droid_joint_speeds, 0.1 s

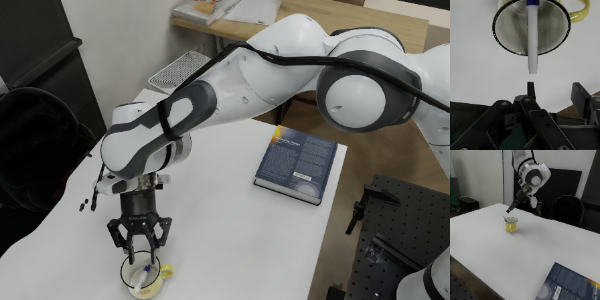R joints -17 49 23 -92 21 119 -125, 608 156 168, -28 56 -78, -91 -41 3, 45. Camera 297 411 962, 26 -60 -76, -92 -40 0

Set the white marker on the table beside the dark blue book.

[-0.01, -0.03, 0.00, -0.07, 0.02, 0.06, -0.01, 0.49]
